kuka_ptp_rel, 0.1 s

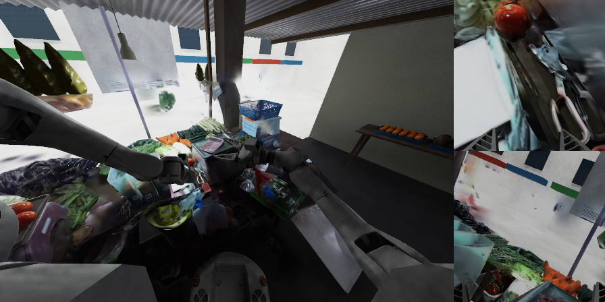R joints -59 -28 -17 -103 9 -1 44, 462 55 371, 46 88 -9, 82 -39 41, 104. L joints -42 52 154 -130 -125 -23 54, 423 238 188, 63 10 -77, 12 -99 -2, 50. Base. Camera -99 25 722, 83 0 -55, 0 -100 0

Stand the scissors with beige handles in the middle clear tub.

R: GRIP(105.1)
L: PTP_REL {A1 0.60, A2 -0.24, A3 -0.34, A4 0.05, A5 -0.08, A6 -0.96, A7 0.27}
L: GRIP(50.0)
